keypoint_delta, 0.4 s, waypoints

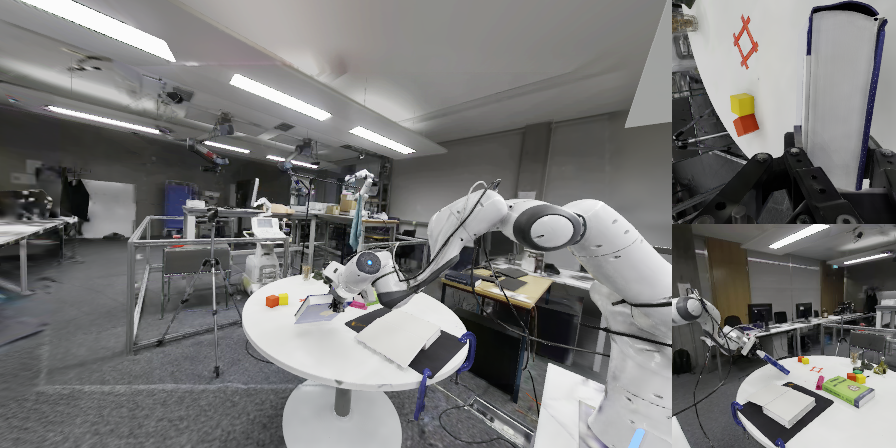R 7 359 828, -28 65 71, 24 76 -60, 39. Camera 547, 1 7 100, 100 -8 0

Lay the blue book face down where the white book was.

R500503502508531476490471522
